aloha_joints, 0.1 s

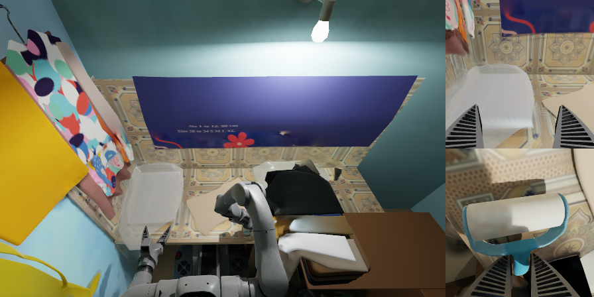R joints 33 3 -157 -102 113 -58 -7, 421 -313 47, 8 -58 -81, 96 -17 21, 28. L joints 159 15 -15 -168 -22 24 12, 364 261 213, 94 0 -35, 0 -100 -1, 119. Camera -126 -68 1320, 69 -3 -72, -5 -100 0
[2.776, 0.256, -0.264, -2.937, -0.382, 0.418, 0.205, 0.99, 0.572, 0.044, -2.732, -1.787, 1.977, -1.011, -0.120, 0.23]

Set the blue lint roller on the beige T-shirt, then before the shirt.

[2.776, 0.256, -0.264, -2.937, -0.382, 0.418, 0.205, 0.99, 0.604, 0.112, -2.675, -1.717, 1.828, -1.056, 0.036, 0.14]
